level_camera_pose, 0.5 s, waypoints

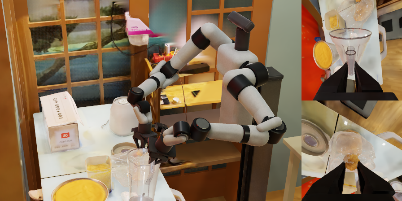R -35 1083 1729, -9 99 -9, 66 -1 -76, 29. L 6 949 1440, -38 88 29, 92 36 14, 16. Camera 1203, 0 44 90, 100 0 0
R491771682491599491566499424029 L502737610462588529592536514016

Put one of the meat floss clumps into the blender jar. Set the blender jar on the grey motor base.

R493753662485585450590491458000 L502737610462588530592536514000
